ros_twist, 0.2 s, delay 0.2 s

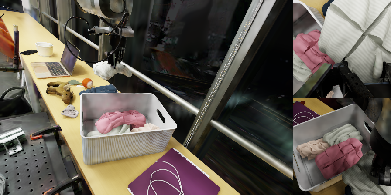R 627 209 279, 2 -1 -100, 77 64 1, 46. Camera 292 -411 548, 60 63 -49, 78 -58 21

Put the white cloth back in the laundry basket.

twist: {linear: {x: -0.053, y: -0.127, z: -0.001}, angular: {x: 0.01, y: -0.01, z: -0.07}}
gripper: {position: 0.007}
